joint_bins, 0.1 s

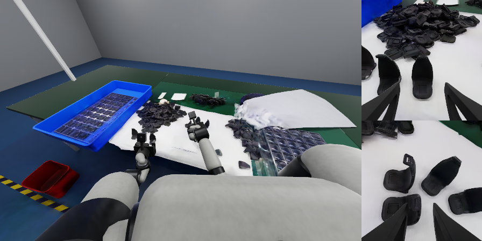R joints 17 -7 -27 -113 -29 56 3, 557 -26 47, 77 1 -64, 21 -95 24, 32. L joints 50 26 15 -145 16 21 -2, 419 252 64, 93 -1 -36, -1 -100 -1, 57. Torso joints 673. Base. Camera 64 62 595, 71 1 -70, 2 -100 0

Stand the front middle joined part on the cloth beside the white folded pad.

128 128 128 128 128 128 128 95 130 131 131 124 133 129 129 165 128 128 128 128
